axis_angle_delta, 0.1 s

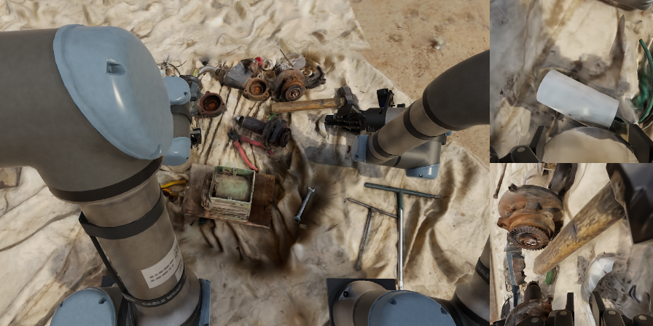R 555 -264 38, 30 81 -50, -18 -46 -87, 21. L 468 226 8, 0 18 -98, 17 -97 -18, 78. Camera 72 0 853, 38 1 -93, 1 -100 -1

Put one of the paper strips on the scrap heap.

right position: 0.6 1.3 -1.0; rotation: -0.12 -0.81 0.58 0.2; gripper: 2.1
left position: -1.3 0.4 4.1; rotation: -1.00 -0.01 0.01 6.7; gripper: 6.8
